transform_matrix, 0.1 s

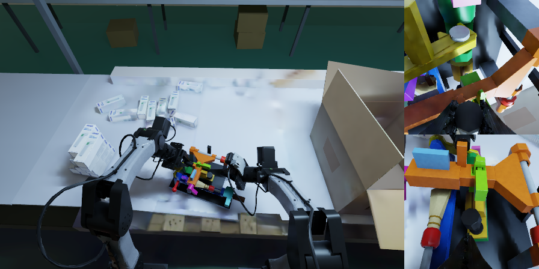R 336 -69 143, 26 83 -49, 95 -31 -1, 0. L 374 78 151, 12 -56 -82, 89 -30 34, 20. Camera -53 -8 872, 62 3 -78, 4 -100 -1
right matrix: 0.156 0.952 0.263 0.336 0.461 -0.306 0.833 -0.069 0.873 -0.009 -0.487 0.143; gripper: 0.000
left matrix: 0.439 0.890 0.124 0.374 0.773 -0.304 -0.557 0.078 -0.457 0.341 -0.821 0.151; gripper: 0.020

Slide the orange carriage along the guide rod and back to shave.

right matrix: 0.156 0.952 0.263 0.336 0.461 -0.305 0.833 -0.069 0.873 -0.009 -0.487 0.142
left matrix: 0.461 0.875 0.147 0.401 0.755 -0.300 -0.583 0.063 -0.467 0.380 -0.799 0.194; gripper: 0.000
